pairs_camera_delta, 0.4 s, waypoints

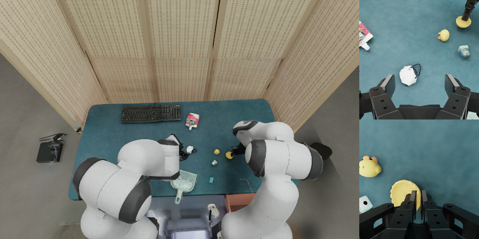R 346 223 1253, -38 54 75, 92 17 34, 6. L 27 174 1145, 58 8 81, 54 70 -47, 65. Camera 1193, 1 -57 -82

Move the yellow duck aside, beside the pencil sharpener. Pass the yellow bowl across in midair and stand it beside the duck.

R: position x=+2 y=+0 z=+7 rotation rx=-0.1 ry=-0.2 rz=-0.1 grip=-6 | L: position x=+0 y=+0 z=-1 rotation rx=-0.3 ry=+0.0 rz=-0.3 grip=-1
